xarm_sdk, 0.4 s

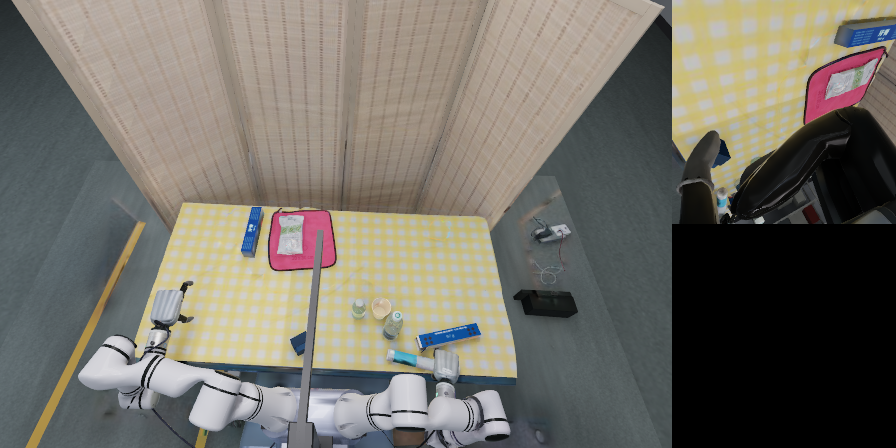R 200 -413 29, 17 23 -96, 98 -15 14, 55, tips -16 91 128, -25 137 137, -30 87 92, -42 91 72, -59 88 68. L 297 436 273, 46 -44 -77, 88 10 47, 98, tips 11 67 138, 22 154 138, 32 81 94, 39 80 74, 53 87 60. Camera -103 -29 1418, 54 1 -84, 6 -100 3
right.set_servo_cartesian([199.9, -413.0, 29.3, 171.9, -14.8, 83.1])
right.set_gripper_position(449)
right.move_thumb(-15.7, 91.2, 127.6)
right.move_index(-25.4, 136.7, 137.1)
right.move_middle(-29.9, 86.7, 92.1)
right.move_ring(-41.7, 91.5, 71.5)
right.move_little(-59.0, 88.1, 68.2)
left.set_servo_cartesian([296.7, 436.2, 273.3, 148.4, 25.9, 81.7])
left.set_gripper_position(798)
left.move_thumb(10.8, 67.0, 138.4)
left.move_index(22.0, 154.3, 138.5)
left.move_middle(31.9, 81.5, 93.9)
left.move_ring(38.8, 80.3, 74.0)
left.move_little(53.1, 87.1, 59.8)

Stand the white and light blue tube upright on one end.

right.set_servo_cartesian([200.7, -412.4, 27.4, 172.0, -14.7, 83.1])
right.set_gripper_position(146)
right.move_thumb(-13.8, 97.7, 120.4)
right.move_index(-25.5, 129.2, 135.8)
left.set_servo_cartesian([296.7, 436.1, 273.4, 148.5, 26.0, 81.7])
left.set_gripper_position(838)
left.move_thumb(10.8, 67.2, 138.3)
left.move_index(22.0, 154.1, 138.5)
